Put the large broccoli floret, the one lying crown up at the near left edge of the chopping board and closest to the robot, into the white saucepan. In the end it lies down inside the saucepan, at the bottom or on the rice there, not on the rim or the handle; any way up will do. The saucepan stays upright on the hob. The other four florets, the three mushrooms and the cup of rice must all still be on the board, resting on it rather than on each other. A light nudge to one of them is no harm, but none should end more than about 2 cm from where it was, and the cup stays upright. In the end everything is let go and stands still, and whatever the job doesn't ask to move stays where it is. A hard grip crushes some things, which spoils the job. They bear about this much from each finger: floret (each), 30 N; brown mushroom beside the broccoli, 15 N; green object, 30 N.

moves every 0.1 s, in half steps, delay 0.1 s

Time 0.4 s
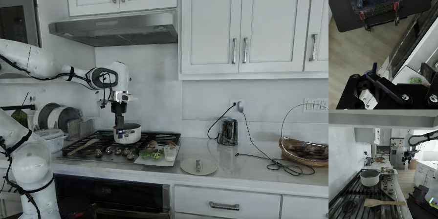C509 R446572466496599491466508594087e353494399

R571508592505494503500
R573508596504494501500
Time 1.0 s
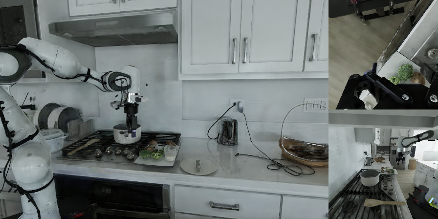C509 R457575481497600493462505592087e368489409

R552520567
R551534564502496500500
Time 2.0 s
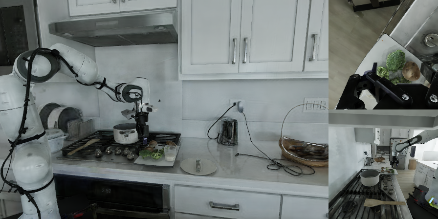C509 R467589495497600497458502591087e384489419

R519514517503492495500
R519514515503492495500
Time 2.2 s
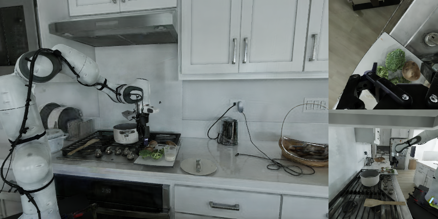C509 R468591496497600498457501590087e384490419

R514512511501492496500
R512512510502492498500
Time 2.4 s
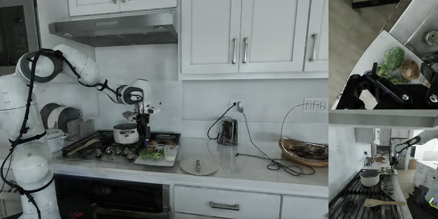C509 R469591497498600498456501590087e385490420

R512514508503490495500
R511512506503490495500
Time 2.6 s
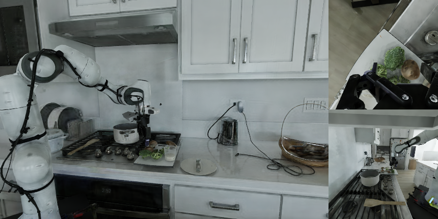C509 R469592497498600499455500589087e385490420

R509508504504492497500
R507506503
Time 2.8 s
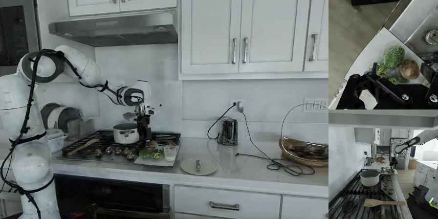C509 R469593498499600499454500589087e386490420

R507502503
R507502503
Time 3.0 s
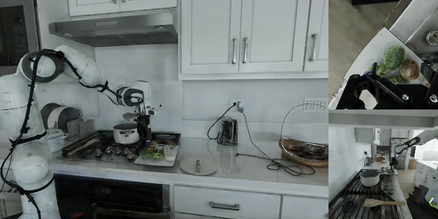C509 R469593498499600499453500588087e386490420

R507502503
R504502501
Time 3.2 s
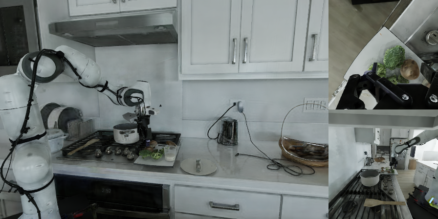C509 R470593498499600500452500588087e386490420

R504502499
hold
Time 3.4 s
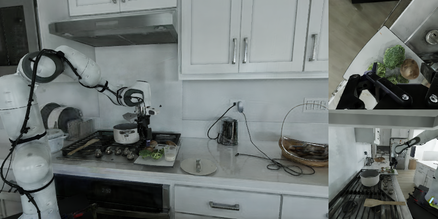C509 R470593498500600500452500588087e386490420

hold
hold
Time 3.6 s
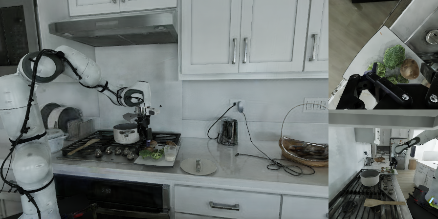C509 R470593498500600500452500588087e386490420

hold
hold
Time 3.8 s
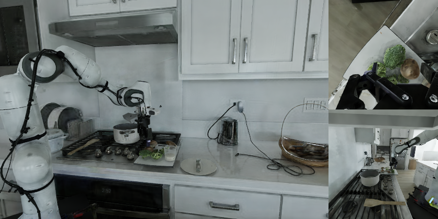C509 R470593498500600500452500588087e386490420

hold
hold
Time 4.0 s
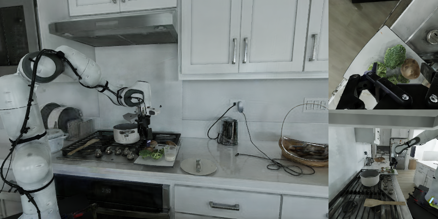C509 R470593498500600500452500588087e386490420

hold
R496518501
R496536499
R496556499
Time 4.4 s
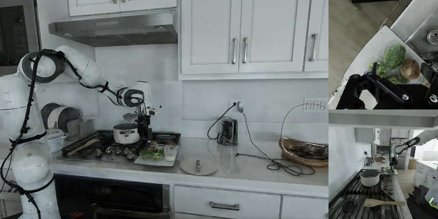C509 R470594498500600500452500588087e386490420

R496570499
R496568501
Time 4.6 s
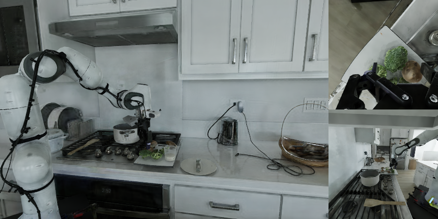C509 R470599497500600501452499588087e387490421

R498562500
R498548500
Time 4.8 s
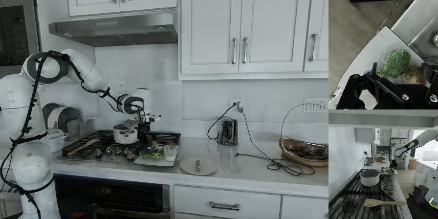C509 R470605497499600501452499588087e389491422

R498536500
R500526500
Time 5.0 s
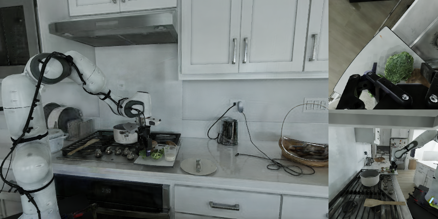C509 R470608497499600501452499588087e391491423

R500518500
R500510500
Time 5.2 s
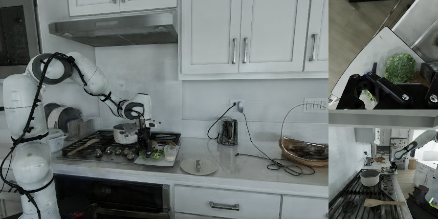C509 R470610497499600501452498588087e391491424

R500504500
R500500500497502496492
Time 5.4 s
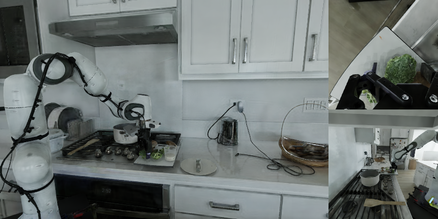C509 R470610498499600501452498588087e392491424

R500500500497502496492
R500500500497502496486
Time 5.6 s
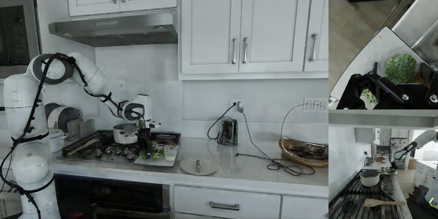C509 R470610498499600501452498588079e392491424

R500500500498502498492
R498498500498502498486
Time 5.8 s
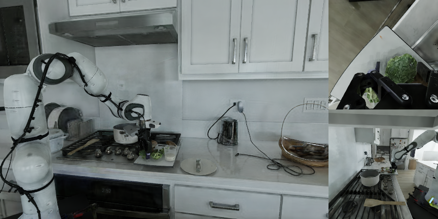C509 R470610497499600501452499588070e392491424

R498498500498502498492
R498498500498500498486
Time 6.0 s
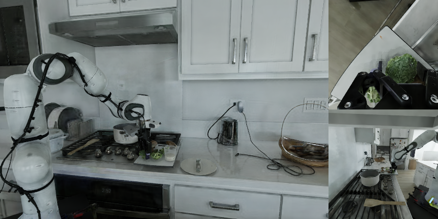C509 R470610497500600500452500588062e392491424

R498496500500500500492
R500494500500500500494
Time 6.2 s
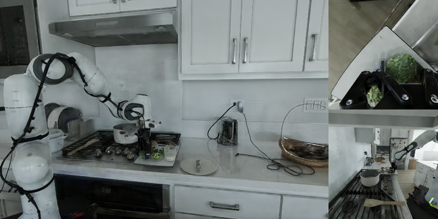C509 R470610498500600500452500588055e392491424

R500494500
R498478500
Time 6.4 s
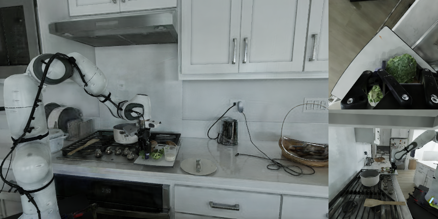C509 R470610498500600500452500588054e391491424

R498464500
R494438509
R489416516
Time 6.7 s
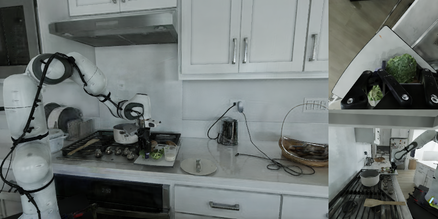C509 R470608498501600500452500588054e390491423

R479398539
R471388559
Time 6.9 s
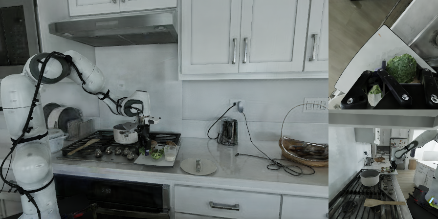C509 R470602500502600500452501588054e388490422

R462392577
R458398588
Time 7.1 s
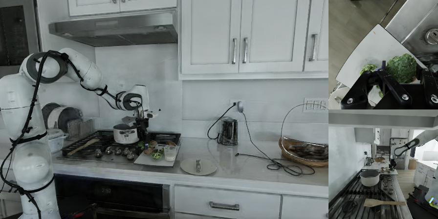C509 R467594505503600500452501588054e386490422

R457404592499500506500
R459408593499500506500
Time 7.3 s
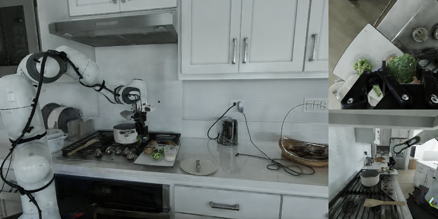C509 R464587511503600500452501588054e385490422

R464416590500500508500
R470424585498500509500
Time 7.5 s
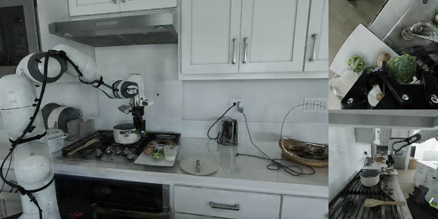C509 R460580518503600501452501588054e385490423

R483452560498500509500
R495474538497500507500
